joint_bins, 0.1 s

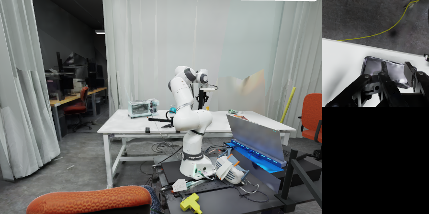R joints -75 41 -66 -82 38 100 -51, 585 -357 336, 1 -1 -100, 2 100 -1, 31. Camera -811 379 665, 95 -22 -22, -22 -98 0

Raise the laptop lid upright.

128 125 122 126 126 122 144 89
